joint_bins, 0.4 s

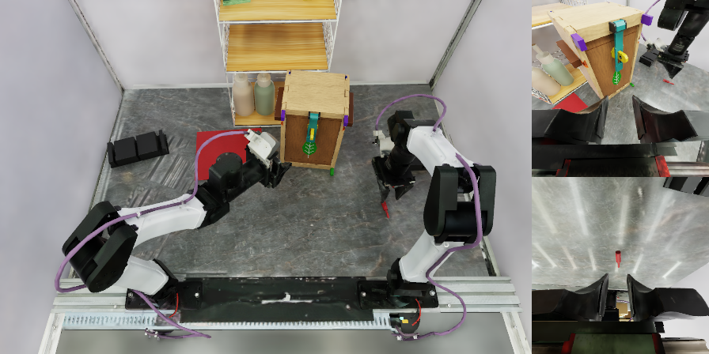R joints -2 99 69 -62 0 -10, 260 -312 66, 0 2 -100, 14 -99 -2, 36. L joints -45 80 38 35 2 1, 304 -7 193, 68 -73 -11, -73 -68 0, 45. Camera -189 12 955, 50 2 -87, 0 -100 -3

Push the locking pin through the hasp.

129 128 127 129 129 129 109 128 128 128 128 128 128 141
